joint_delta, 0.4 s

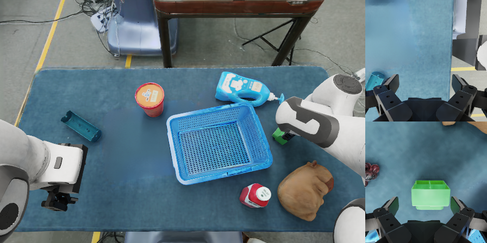R joints -15 27 -1 -118 1 146 68, 572 -421 71, 1 0 -100, -76 65 -1, 85. L joints 1 -40 1 -154 0 112 46, 325 255 309, -3 -2 -100, -100 -1 3, 85. Camera 258 -29 868, 39 3 -92, 3 -100 -2

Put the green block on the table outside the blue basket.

R499430500498499427498501
